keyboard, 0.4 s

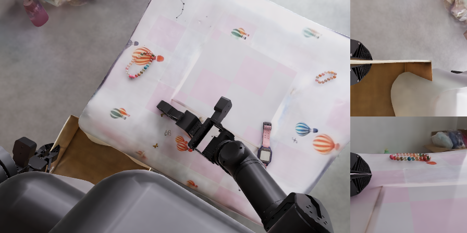R -42 966 199, -71 40 58, 32 92 -23, 0. L -395 1041 69, 26 82 51, 89 0 -46, 3. Camera 981, 0 99 17, 100 0 0

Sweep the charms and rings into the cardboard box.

R> a22 s30 q6 L> x3
